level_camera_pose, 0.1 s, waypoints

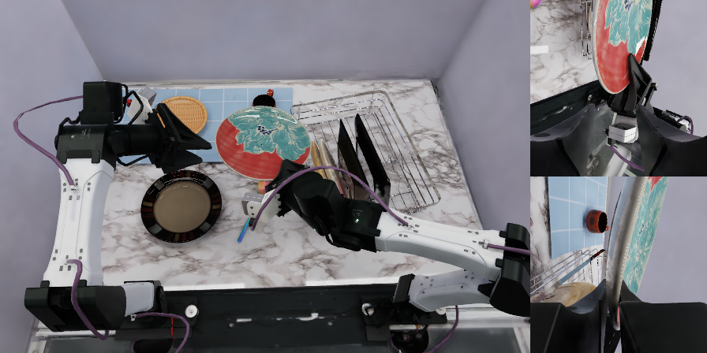R 45 694 430, -55 35 75, -12 -93 35, 9. L -131 616 421, 72 54 44, 49 -84 21, 44. Camera 953, 1 86 50, 100 -1 0
R511674357445535575488407535009 L467654355572554544549416521044

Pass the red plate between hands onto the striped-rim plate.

R511671357442531575492406533000 L467654355572554544550416521045
